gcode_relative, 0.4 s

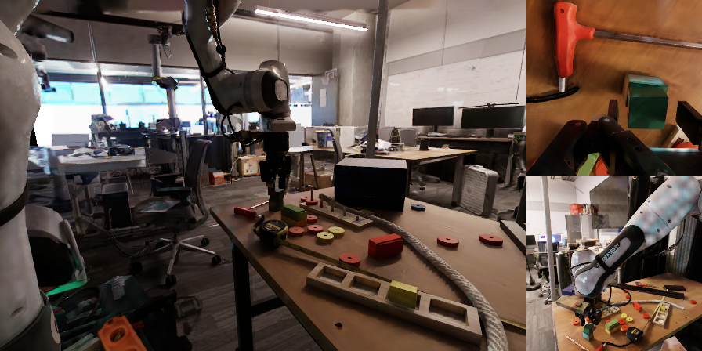R 575 230 61, 0 0 -100, 95 30 0, 54. Camera 78 -308 255, 63 75 -20, 77 -64 -3

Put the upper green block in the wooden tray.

G91 G1 X0.0 Y0.1 Z0.3 A-0.3 B0.2 C0.0 S10.8
